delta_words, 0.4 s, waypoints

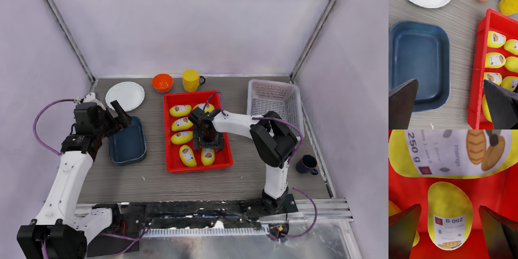R 63 889 441, 0 98 20, 100 -1 2, 78. L -286 694 458, 3 56 83, 89 -38 23, 88. Camera 923, 0 85 52, 100 0 0

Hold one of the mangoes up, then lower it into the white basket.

R right 1 up 1 away 1 tipaway 0 close 52
